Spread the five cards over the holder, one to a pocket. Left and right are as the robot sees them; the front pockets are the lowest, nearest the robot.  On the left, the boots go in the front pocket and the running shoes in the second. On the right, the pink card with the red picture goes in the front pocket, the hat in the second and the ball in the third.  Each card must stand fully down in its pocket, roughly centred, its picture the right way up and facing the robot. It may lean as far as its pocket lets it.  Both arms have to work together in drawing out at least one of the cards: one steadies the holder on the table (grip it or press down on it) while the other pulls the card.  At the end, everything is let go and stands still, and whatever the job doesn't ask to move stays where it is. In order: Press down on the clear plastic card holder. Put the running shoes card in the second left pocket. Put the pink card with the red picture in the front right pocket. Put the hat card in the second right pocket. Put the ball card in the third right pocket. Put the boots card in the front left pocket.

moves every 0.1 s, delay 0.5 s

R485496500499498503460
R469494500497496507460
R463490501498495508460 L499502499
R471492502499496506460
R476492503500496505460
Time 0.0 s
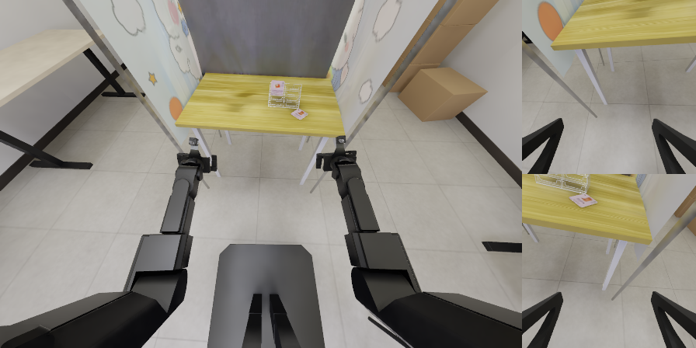C560 R575627351510551585599483498099e579606233 L433629349488553584599516504099e431605231

R477492503499496505467
R475491504500496504487
R478490505501497504500
R481490505500497504500
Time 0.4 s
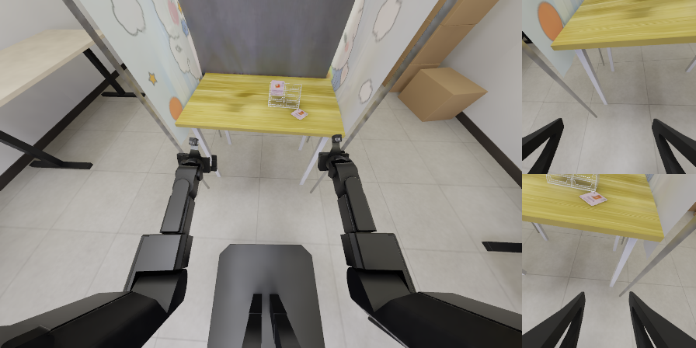C560 R568627350505555583599489501041e577606234 L433629349488553584599516504099e431605231

R483491505500497503500
R484490506501498503500
R484491505501498503500
R483491504501497503500
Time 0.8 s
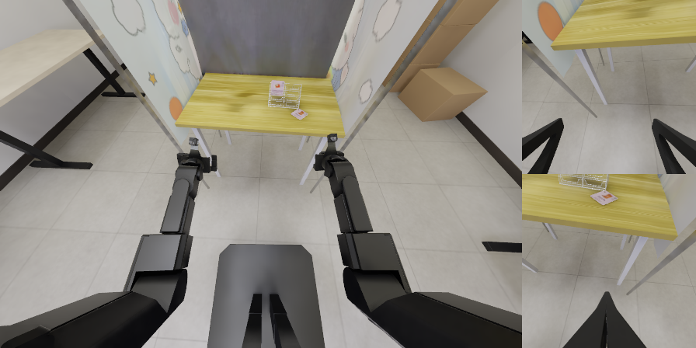C560 R561626350499557582600494505000e574607234 L433629349488553584599516504099e431605231

R485492504500497503500
R488493505
R491493505
R492493505
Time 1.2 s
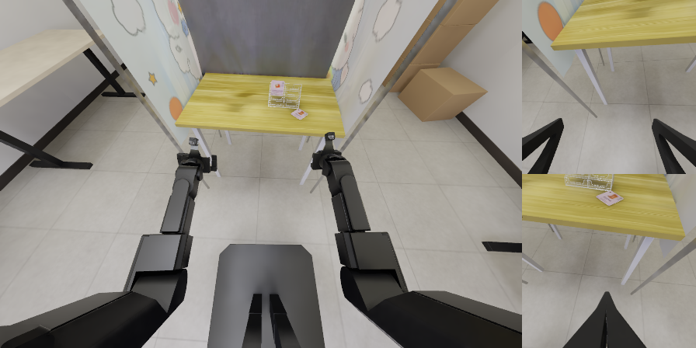C560 R559625350497558582600497506000e573607235 L433629349488553584599516504099e431605231

R492494504
R492494504
R494495504
R496497502
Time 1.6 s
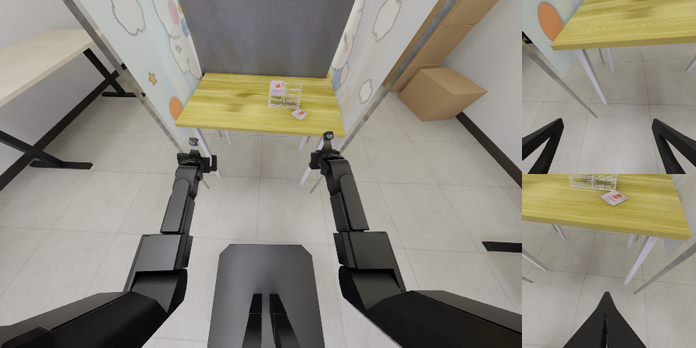C560 R557625350495558581600499507000e572607235 L433629349488553584599516504099e431605231

R498499500
hold
hold
B505500499
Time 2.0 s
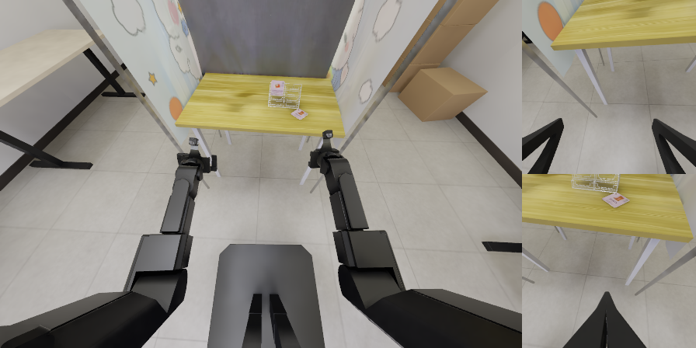C560 R555623351494558582600500508000e572607236 L433629349488553584599516504099e431605231

B510501498
B515502496
B519502495
B521503495
B521503495
B521503495
B521503494
B521503494
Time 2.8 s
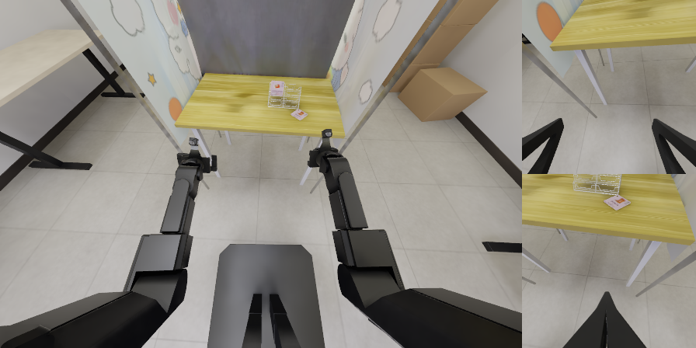C559 R558624352494557582600500508000e575608237 L436630350488553584599516504099e433606233

B521504494
B521504494
B521504495
B521503495
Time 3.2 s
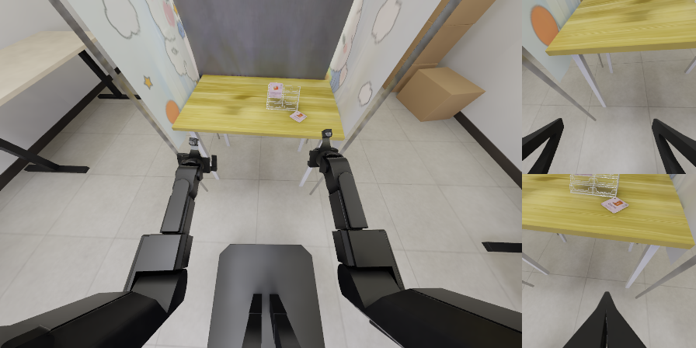C560 R556626351495557582600500507000e571610235 L434632350489553584599516503099e430609232

B520503494
B520503494
B520503494
B521504494
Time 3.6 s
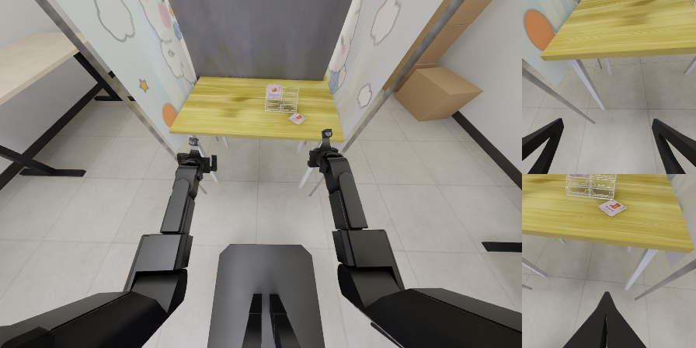C560 R556626352494557582600500508000e572610237 L434632350488553584599516504099e431608233

B521504495
B521504495
B521504495
B521503494
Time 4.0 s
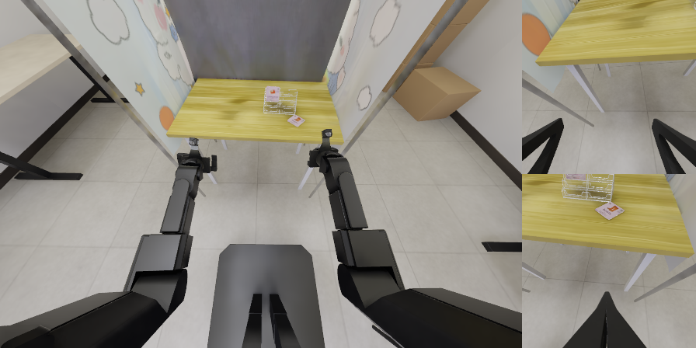C560 R557618350495557582600500507000e572602235 L435624349489554584599516503099e431601232

B521503494
B521503494
B521503494
B521504494
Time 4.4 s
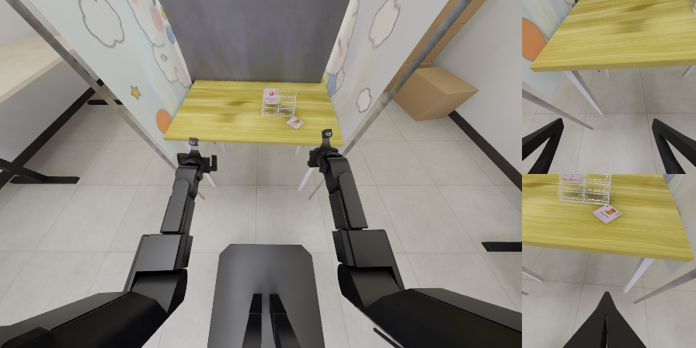C560 R555625353494557582600500507000e571609237 L434631352489554584599516503099e430607234

B521504494
B521504495
B521503495
B521503494
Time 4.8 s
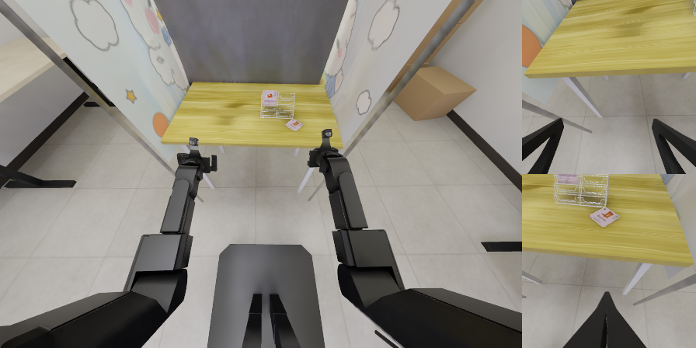C560 R557624352495557582600500506000e572608236 L435630352489554584599516502099e431607234

B520503494
B520503494
B520504494
B521504495
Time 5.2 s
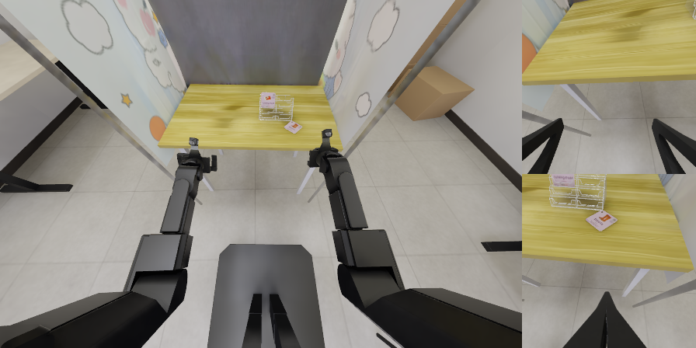C560 R556624351495557582600500507000e571608235 L434630350489554584599516503099e430607233

B521504495
B521504495
B521503494
B521503494
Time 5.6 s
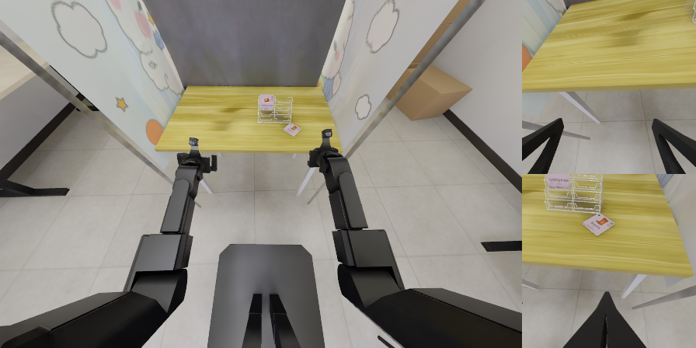C560 R555624350493557582600500508000e572608235 L434630348488554584599516504099e431606231

B521503494
B521503494
B521504495
B521504494
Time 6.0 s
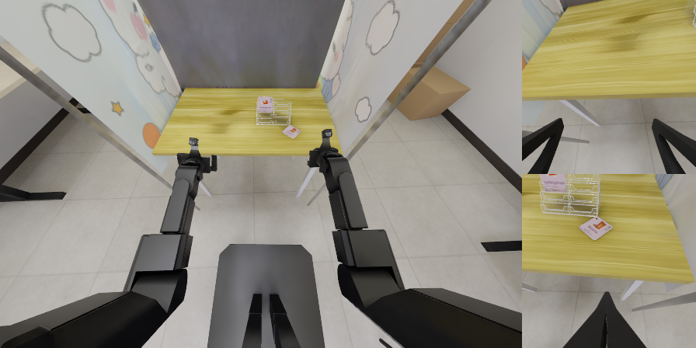C560 R555626352495557582600500507000e571610237 L434632352489554584599516503099e429608234

B521504494
B521504494
B520503494
B520503495
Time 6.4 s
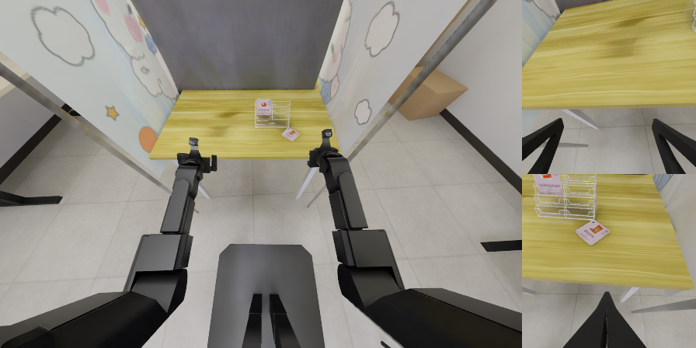C560 R557622347495557582600500507000e572606232 L435628347489554584599516503099e430605230

B520503495
B521503495
B521503494
B521503494
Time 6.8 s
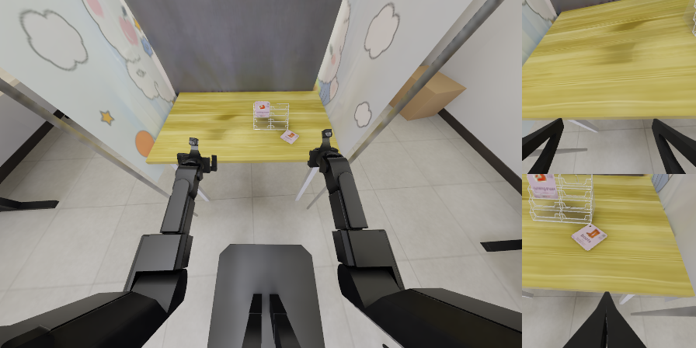C559 R560623355493557582600500509000e578607240 L438629352487554584599516505099e436605234

B521503494
B521503494
B521503495
B521503495
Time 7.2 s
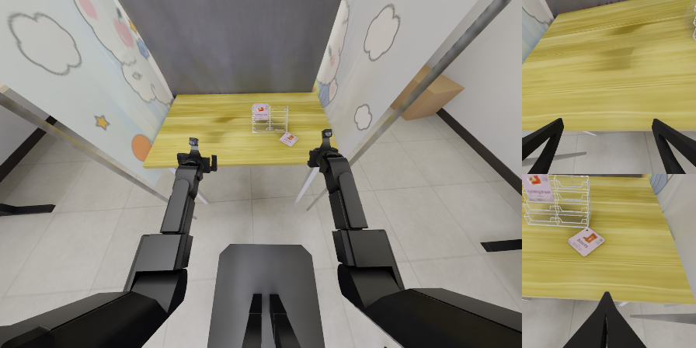C560 R556624351494557582600500507000e572608236 L435630350489554584599516503099e431607233

B521503494
B521503494
B521503494
B521503494
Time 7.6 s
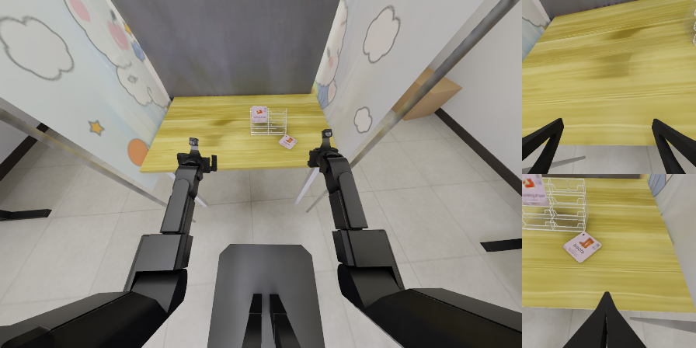C560 R559627353495557582600500507000e574611238 L437633353489554584599516503099e433610235

B521503495
B520503495
B520503494
B520503494
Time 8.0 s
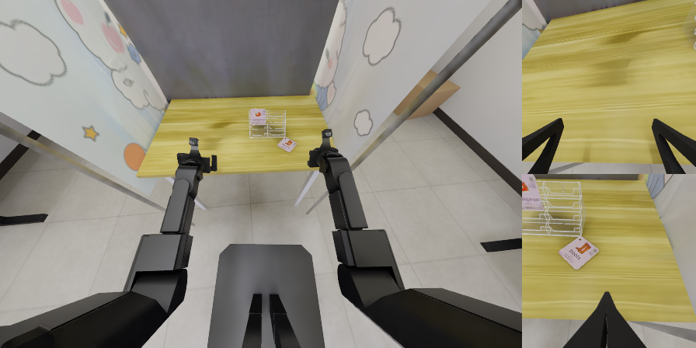C560 R555629350494557582600500507000e571613234 L434635349489554584599516503099e430611231

B521503494
B521502494
B521502495
B521502495
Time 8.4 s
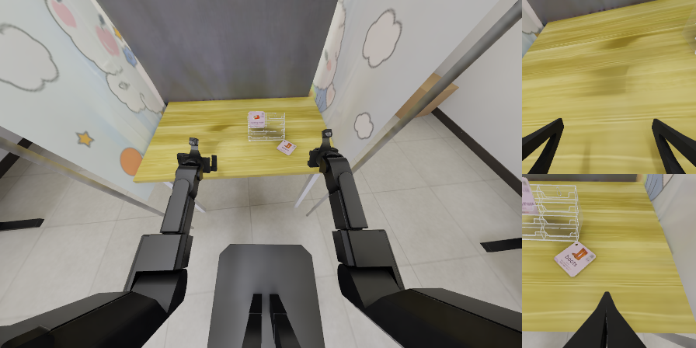C560 R555621354493557582600500508000e572605239 L433627351488554584599516504099e431604234

B521502495
B521502494
B521502494
B521502494
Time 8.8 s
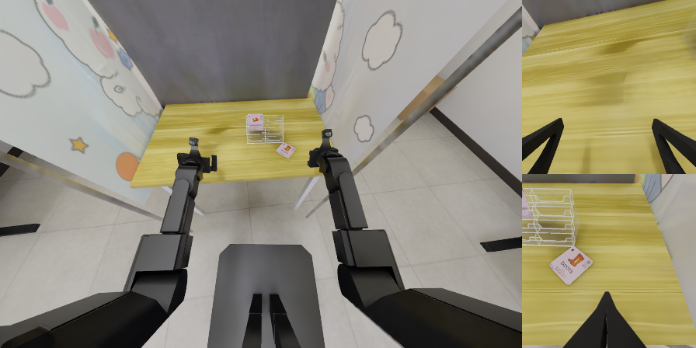C560 R556625349493557582600500508000e573609234 L434631347488554584599516504099e432607229

B521502494
B521502494
B521501495
B521501495
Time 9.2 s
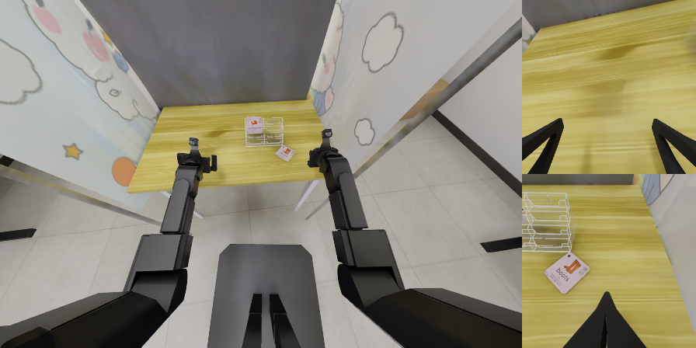C561 R559624348495557582600500506000e574608232 L437630348490554584599516502099e432607231

B521501494
B521502494
B521502494
B521502494
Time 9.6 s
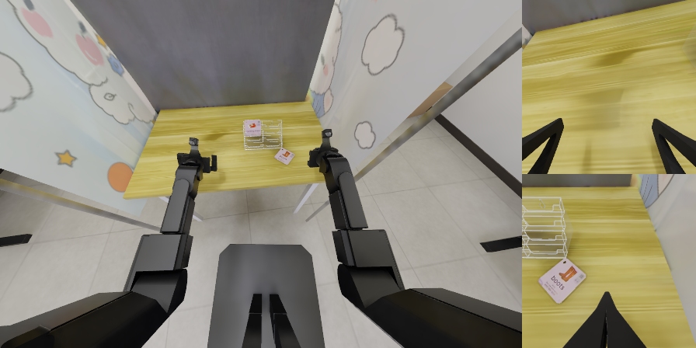C559 R555625357494557582600500507000e572609241 L434630355488554584599516503099e431607238

B521502495
B521502495
B521502494
B521502494
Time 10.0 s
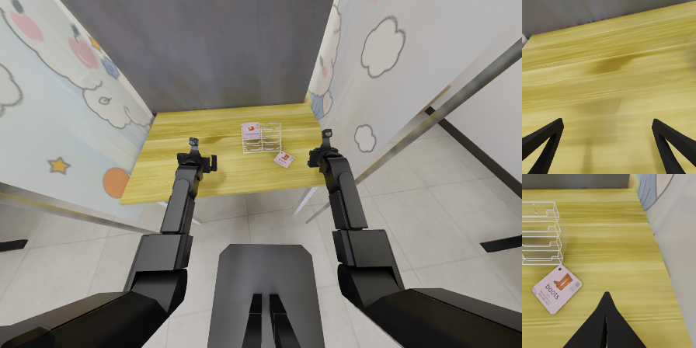C560 R558624351495557582600500506000e572608236 L436630352490554584599516502099e431607234

B521501494
B516501496
B511500498
B506500499
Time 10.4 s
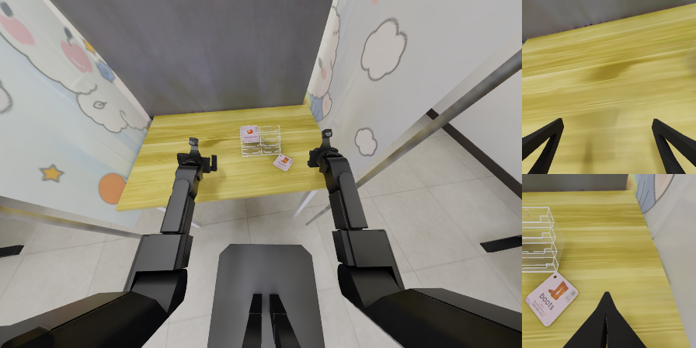C560 R557625353494557582600500507000e573609237 L435631352489554584599516503099e431607234

hold
hold
hold
R488502504501495500500 L512491503501500499500
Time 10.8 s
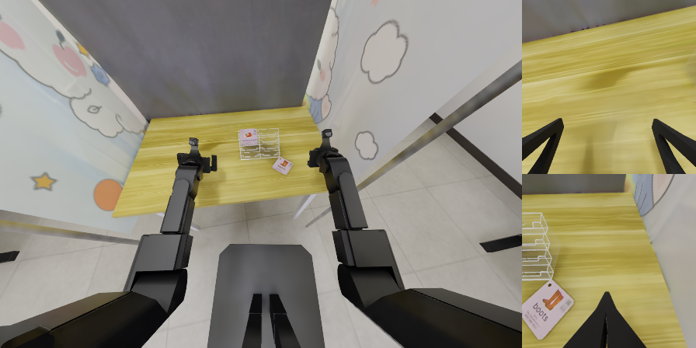C559 R557629354494557582600500507000e573613238 L435634353488554584599516503099e432611234

R475505508501490499500 L524482507502499498500
R474507509499490499500 L530480509503500497500
R475506512499491500500 L537475514505501496500
R473505514500490500500 L533475515505500497500
R476506512500490499500 L532479512504500497500
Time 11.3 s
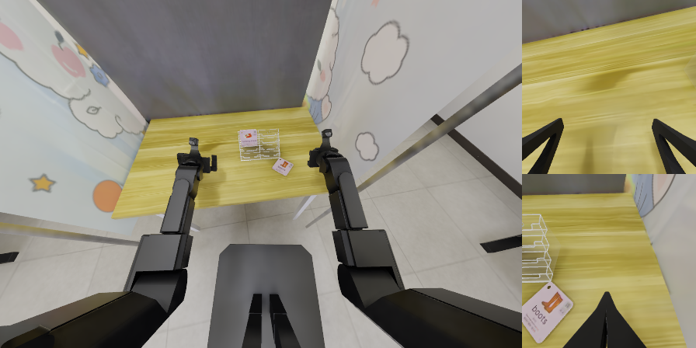C559 R555628353492557582600500510000e573612239 L435635351488554583599516504099e433611235

R476507511499490499500 L535483512504500497500
R474508511499489500500 L536485513504500497500
R476507512500491500500 L535487513503501497500
R477507512500491499500 L536489513503501498500
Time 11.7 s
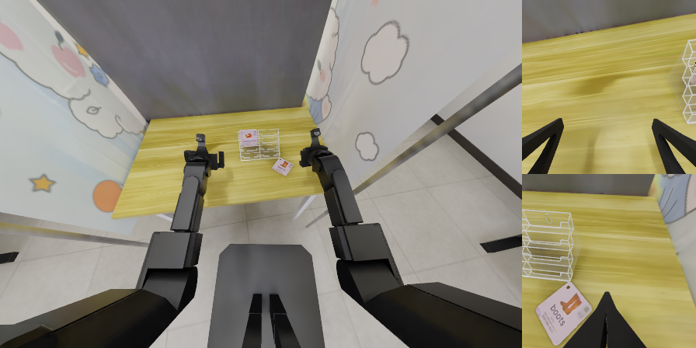C559 R543630357480557580597499525000e573612243 L446630354489553584599512506099e439612237

R474508511499489499500 L535493513503499498500
R476507511499490499500 L535496511502500497500e511497516
R488504509499496500500 L538495512502501497500e508496518
R496504504 L533494512502502499500
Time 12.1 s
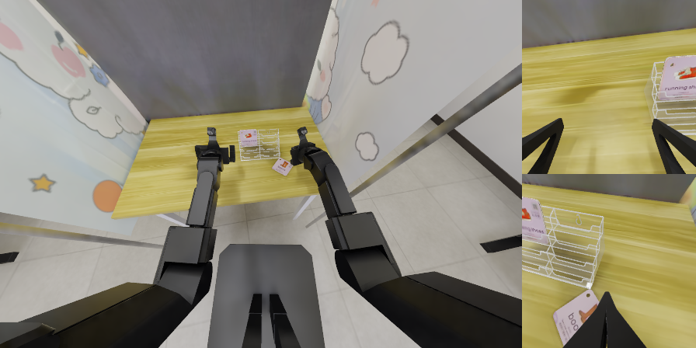C559 R533632360468556577592500539000e573610250 L459625358491550586600508506099e448613241

R498503501 L529495511502500499500
R499502501 L521496508
R499502501 L522497506e500496514
R499501501 L515496507501500499500e494496515
